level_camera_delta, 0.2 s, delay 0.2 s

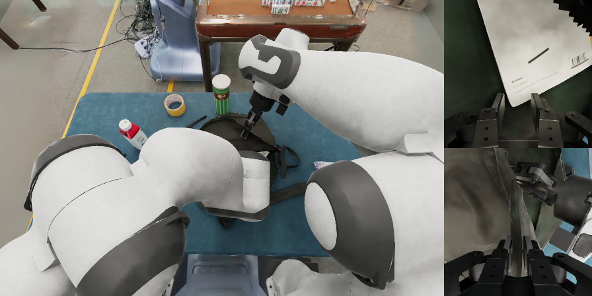R 68 665 346, -35 82 -45, -36 -56 -75, 11. L 84 819 242, 39 89 23, 76 -45 47, 29. Camera 851, -2 92 40, 100 2 0

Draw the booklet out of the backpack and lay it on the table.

R500500500500500500489 L498499500500500500501
